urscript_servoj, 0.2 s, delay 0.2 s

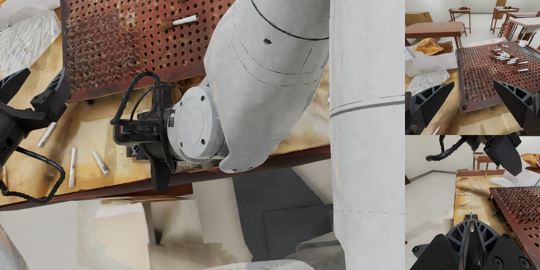R joints -1 -81 -48 -113 82 -15 -25, 236 189 79, 13 85 -51, 99 -15 0, 4. L joints 117 -83 -125 -134 9 49 -55, 356 312 145, 78 -20 -59, -26 -97 0, 90. Camera 110 -236 709, 16 45 -88, -13 -88 -47
servoj([-0.0188, -1.4156, -0.8395, -1.9747, 1.4319, -0.2614, -0.4426]) # right
rq_move(242) # right
servoj([2.0380, -1.4520, -2.1846, -2.3371, 0.1582, 0.8511, -0.9640]) # left
rq_move(0) # left

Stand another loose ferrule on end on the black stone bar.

servoj([-0.1858, -1.4321, -0.8515, -1.7946, 1.2646, -0.4153, -0.3957]) # right
rq_move(250) # right
